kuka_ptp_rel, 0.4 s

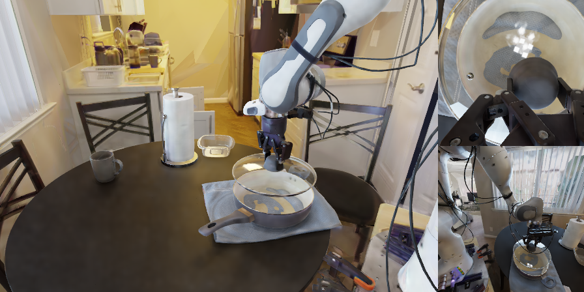R joints -25 10 3 -140 -9 149 -77, 449 -188 174, -4 -7 -100, -90 43 0, 56. Camera 135 564 600, 52 -75 -42, -82 -57 -1

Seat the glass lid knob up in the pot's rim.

PTP_REL {A1 0.02, A2 0.02, A3 -0.01, A4 -0.10, A5 0.01, A6 0.05, A7 -0.01}
GRIP(15.8)
